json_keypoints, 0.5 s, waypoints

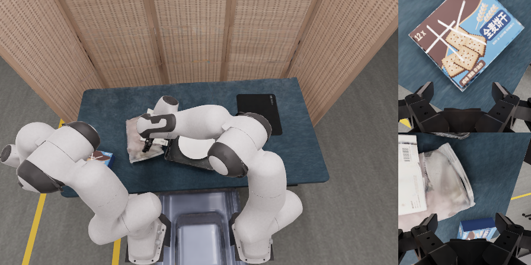R 385 265 141, -21 48 -85, -97 4 25, 85. L 275 650 89, 14 -24 -96, -84 -54 1, 85. Camera -126 -23 1209, 47 1 -88, -1 -100 -2
{"right": {"points": [409.9, 207.5, 243.6, 435.8, 263.2, 128.0, 334.4, 266.9, 154.6]}, "left": {"points": [257.5, 679.0, 204.3, 230.7, 621.8, 89.6, 318.7, 679.0, 88.5]}}

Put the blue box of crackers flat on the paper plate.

{"right": {"points": [399.0, 413.2, 217.7, 418.6, 480.6, 107.1, 329.4, 425.3, 107.5]}, "left": {"points": [258.2, 678.8, 205.2, 231.4, 621.7, 90.4, 319.5, 678.8, 89.4]}}
